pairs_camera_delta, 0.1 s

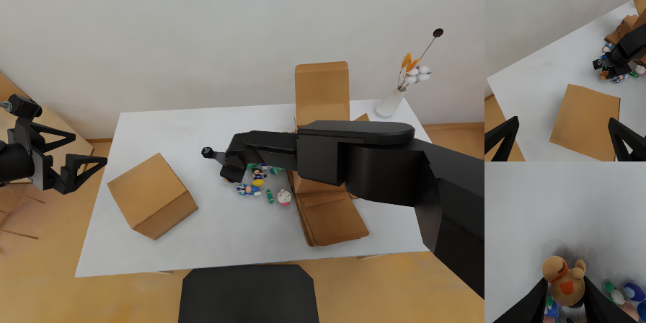R -30 46 712, -14 46 88, 32 -81 48, 37. L -312 -23 425, 43 -23 87, 83 49 -28, 99. Base. Camera 672, 0 -50 -87

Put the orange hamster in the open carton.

R: position x=+2 y=-15 z=-18 rotation rx=+0.6 ry=+0.0 rz=-0.2 grip=-4 | L: position x=+0 y=+0 z=+0 rotation rx=+0.0 ry=+0.0 rz=+0.0 | base forward=+0 left=+0 turn_left=+0.0
